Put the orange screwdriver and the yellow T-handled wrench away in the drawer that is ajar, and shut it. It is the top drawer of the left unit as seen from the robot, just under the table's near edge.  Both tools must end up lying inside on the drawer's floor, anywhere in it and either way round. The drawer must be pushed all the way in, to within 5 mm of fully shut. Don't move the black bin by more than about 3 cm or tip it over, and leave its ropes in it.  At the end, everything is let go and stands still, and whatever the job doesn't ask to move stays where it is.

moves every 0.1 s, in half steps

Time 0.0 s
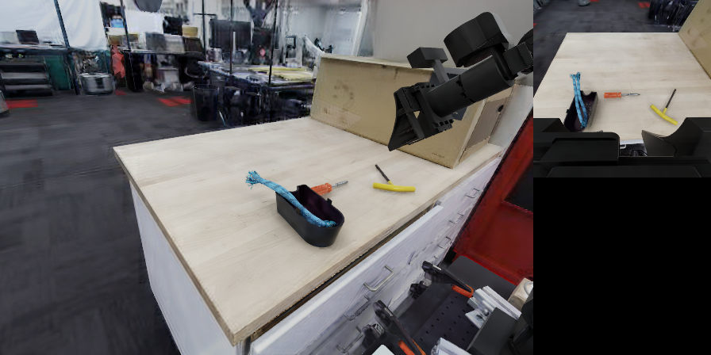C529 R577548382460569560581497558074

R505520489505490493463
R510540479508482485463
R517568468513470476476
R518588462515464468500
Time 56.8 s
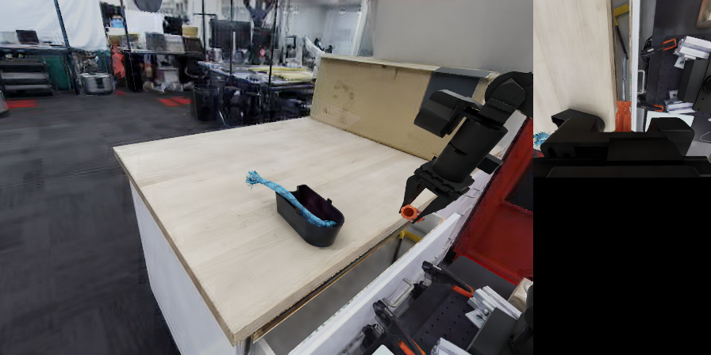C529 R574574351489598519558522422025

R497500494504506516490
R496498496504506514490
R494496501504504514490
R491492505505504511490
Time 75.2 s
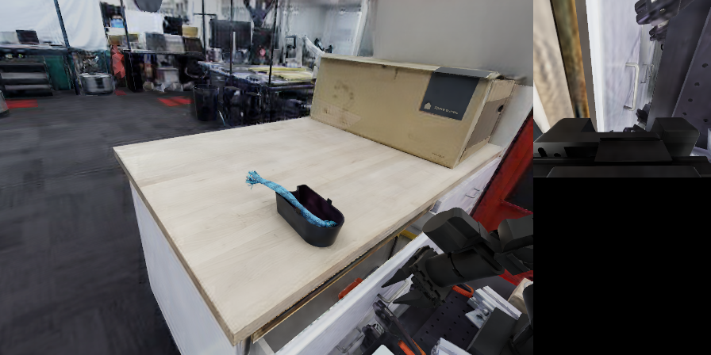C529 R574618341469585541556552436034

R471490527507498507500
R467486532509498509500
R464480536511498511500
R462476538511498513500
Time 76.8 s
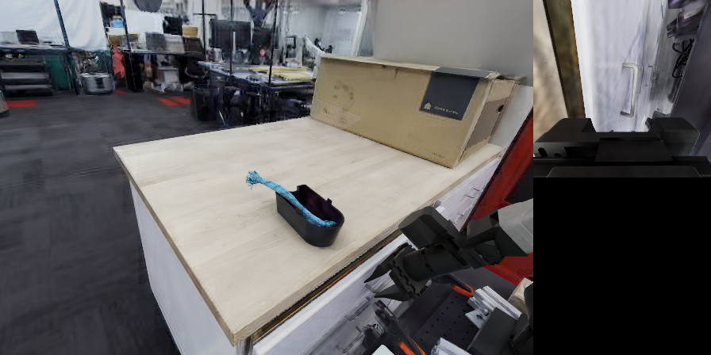C529 R568624349470586542557551436033

R442462555518498520500
R442464555518498520500
R442462557516498520500
R442462559516498518500
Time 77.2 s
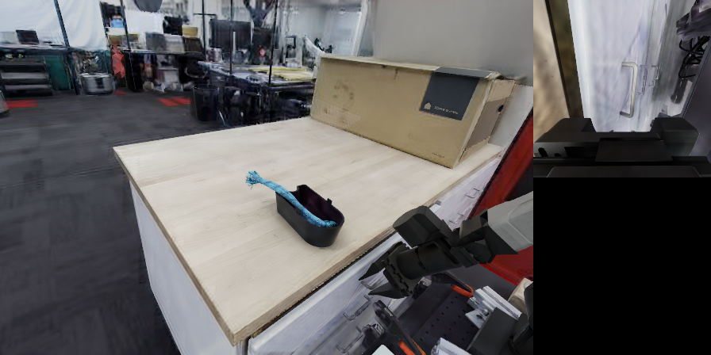C529 R566625351470585543557552436033

R442462559516498518500
R447462552516498518500
R451460550518496518500
R453456548518496518500
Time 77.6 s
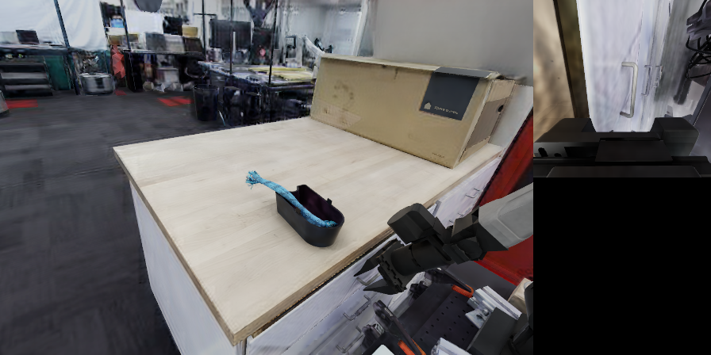C529 R564625353469585544556553437033

R453456546516496518500
R449452550516498520500
R448450554518498520500
R449450552518500520500
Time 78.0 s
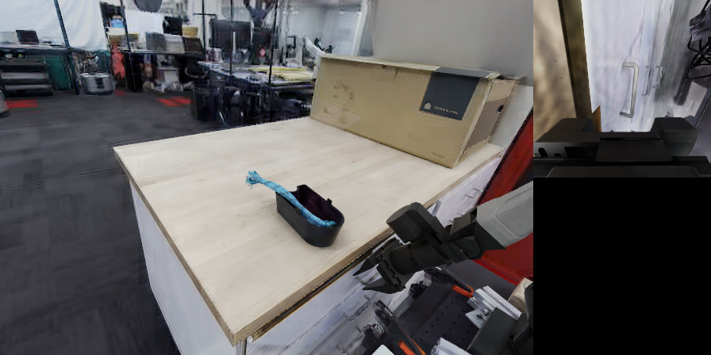C529 R564625354469585544557553437033

R449450550519500522500
R451450550519500522500
R451450550519500522500
R451450550519500522500
R451450550519500522500
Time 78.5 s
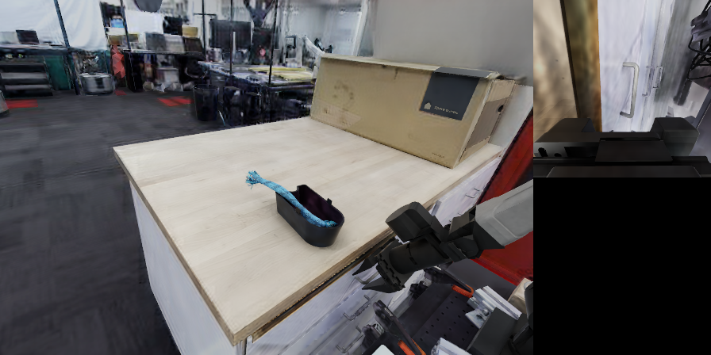C529 R564625354469585544558553438033

R453450548517500522500
R453450548517500522500
R464460534514500517500
R474470523511500513500
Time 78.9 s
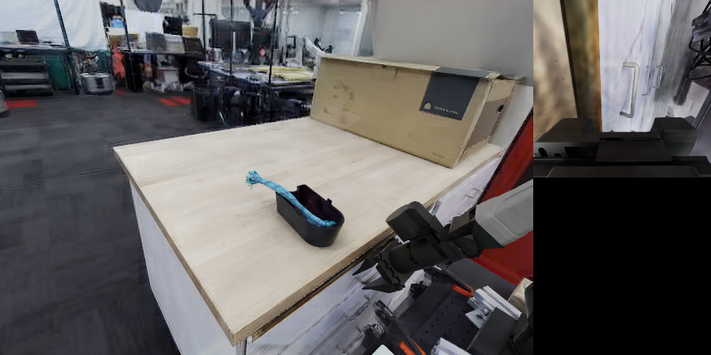C529 R564625354469585543558553438033

R487480510507500509500
R500488498504500504500
R512484483500500502500
R525480471
R527486471498502500500
R536494460491502495500
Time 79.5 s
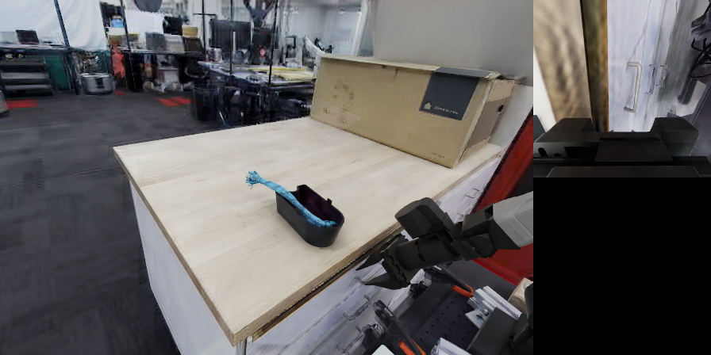C529 R564620353465582546555557439033

R545498451487502491500
R548496446487500491500
R549498448487500491500
R540512457487500489500
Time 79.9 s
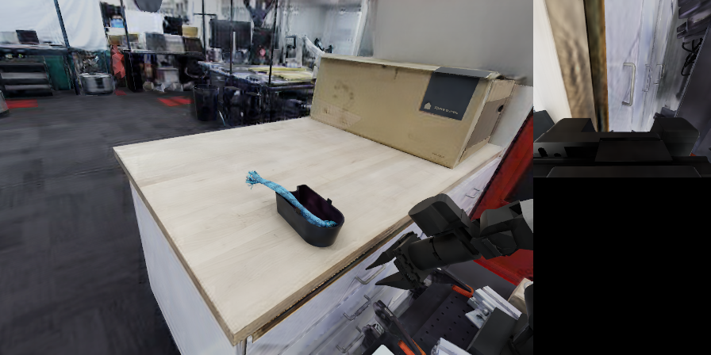C529 R568615349465582545554557438033

R532524464487500487500
R525528469489498489500
R521524475491498491500
R518520480493500493500
